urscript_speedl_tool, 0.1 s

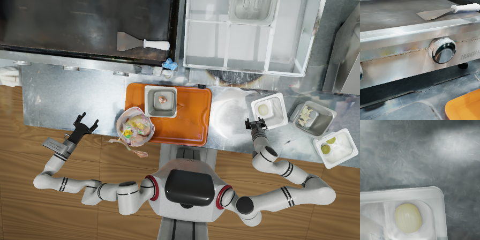R 306 1033 -197, 13 96 23, -96 18 -20, 46. L -496 956 -183, 40 58 71, 87 0 -49, 63. Camera 1169, -6 98 -19, 100 6 0

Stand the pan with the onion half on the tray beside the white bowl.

speedl(in_tool([0.006, -0.023, 0.006, -0.05, -0.06, -0.35]), a=5) # right
rq_move(68) # right
speedl(in_tool([0.000, 0.000, 0.000, 0.00, 0.00, 0.00]), a=5) # left
rq_move(0) # left
